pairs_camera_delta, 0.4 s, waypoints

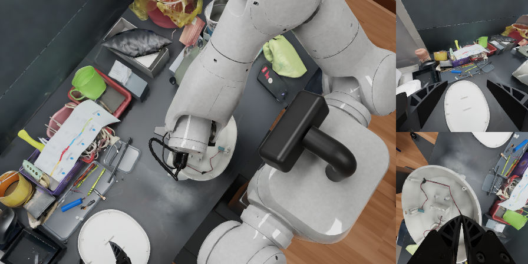R -39 15 1007, -11 12 99, -97 -22 -9, 1. L -251 303 945, -41 -55 73, 86 -49 11, 90. Camera 1209, 0 -23 -97

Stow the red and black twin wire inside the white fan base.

R: position x=+11 y=-22 z=+13 rotation rx=+2.8 ry=-0.2 rz=+0.4 grip=-1
